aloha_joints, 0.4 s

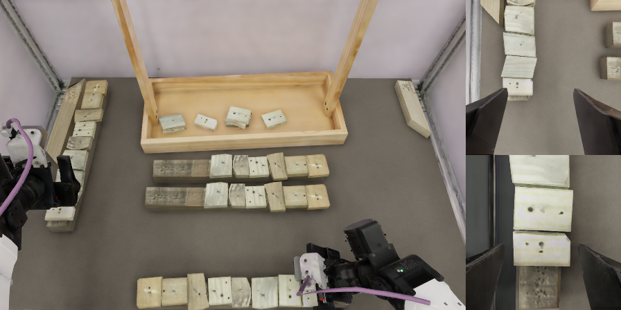R joints 24 53 24 -40 -40 -60, 122 -156 65, -2 71 -71, 100 3 0, 85. L joints 22 63 52 -31 15 13, 304 386 196, 76 2 -65, 2 -100 0, 80. Camera -20 6 875, 51 1 -86, 1 -100 -1
[0.377, 1.093, 0.916, -0.533, 0.270, 0.229, 0.91, 0.412, 0.920, 0.424, -0.696, -0.695, -1.052, 0.97]

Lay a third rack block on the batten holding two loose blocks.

[0.377, 1.093, 0.916, -0.533, 0.270, 0.229, 0.92, 0.415, 0.888, 0.451, -0.733, -0.696, -1.048, 0.97]
